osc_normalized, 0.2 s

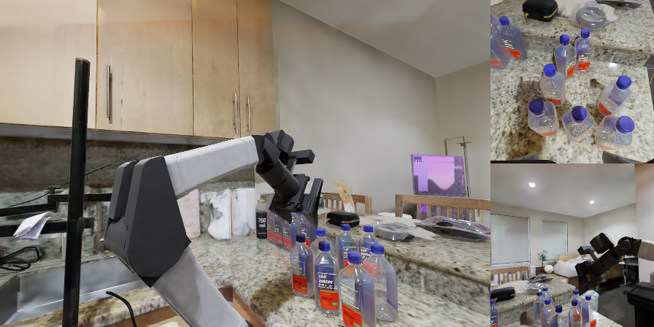R 247 72 249, 78 18 -60, 22 -98 0, 74. Camera -128 -317 376, 48 87 6, 88 -48 -3

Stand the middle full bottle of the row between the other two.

done
